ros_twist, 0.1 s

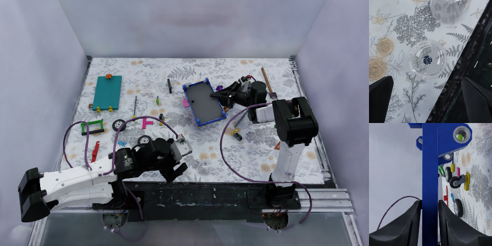R 420 -91 126, 54 83 -15, -8 -12 -99, 18. L 108 71 109, 32 -67 -67, -90 -43 0, 69. Camera -194 36 937, 50 1 -86, 0 -100 -1

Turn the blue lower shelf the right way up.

right_twist: {linear: {x: 0.000, y: 0.000, z: 0.000}, angular: {x: 0.00, y: 0.00, z: 0.00}}
right_gripper: {position: 0.000}
left_twist: {linear: {x: 0.054, y: 0.042, z: 0.020}, angular: {x: 0.01, y: -0.01, z: 0.13}}
left_gripper: {position: 0.040}
